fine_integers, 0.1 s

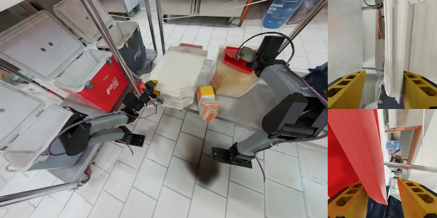R 535 -407 283, 84 -38 -39, 34 -19 92, 51. L 302 143 247, 83 -55 11, 10 -5 -99, 61. Camera -75 -23 711, 43 19 -88, 18 -98 -12
53497,-40696,28297,17380,10845,7575,5137,30177,14337,24726,-8070,15253,-16918,6107

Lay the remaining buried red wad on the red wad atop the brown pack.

48266,-38624,24909,18213,12007,6494,5155,30409,14041,21755,-8546,15960,-16488,6470
